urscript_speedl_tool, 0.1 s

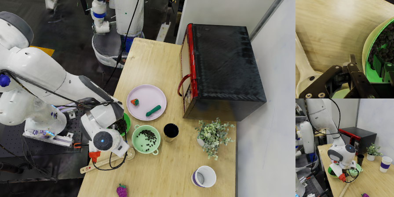R -162 998 282, -2 95 30, -6 -30 95, 35. Camera 1056, 0 89 46, 100 -1 0

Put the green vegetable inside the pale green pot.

speedl(in_tool([0.011, 0.004, -0.032, 0.00, 0.00, 0.00]), a=5)
rq_move(152)
